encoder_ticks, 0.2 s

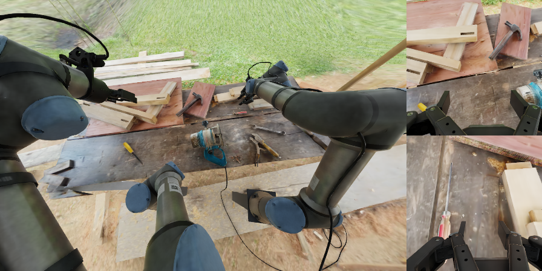R joints -82 -129 -83 -61 126 -96, 681 -188 71, -12 58 -81, 98 20 0, 49. L joints -45 -54 -111 -85 71 39, 369 365 407, 46 0 -89, 2 -100 1, 88. Camera 74 -7 764, 40 9 -91, 9 -99 -6
1117,582,1103,1353,3486,961,49,1538,1439,779,1080,2857,2497,88

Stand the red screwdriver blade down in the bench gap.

1114,630,1011,1396,3478,959,52,1538,1439,779,1080,2857,2497,88
